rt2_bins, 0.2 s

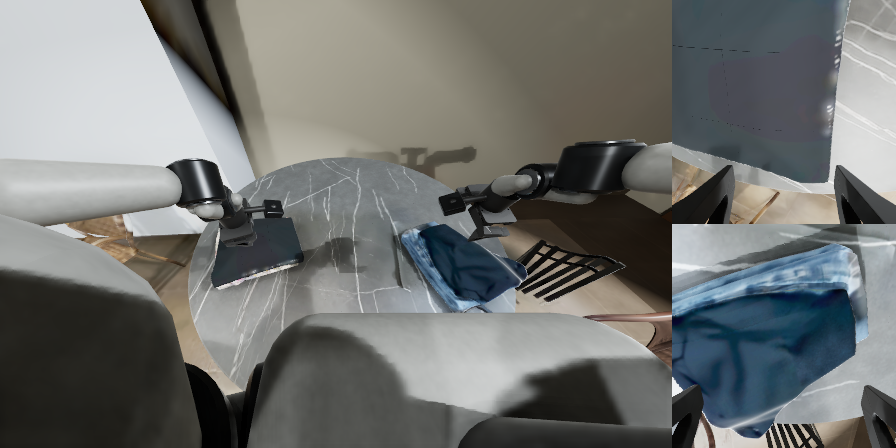R 403 -275 271, 25 1 -97, 97 6 25, 89. L 395 304 235, 26 11 -96, -90 -34 -28, 54. Base. Camera 63 60 620, 69 0 -72, 0 -100 0

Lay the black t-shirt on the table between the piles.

0 128 128 128 128 128 128 3 116 131 96 129 120 127 162 128 128 128
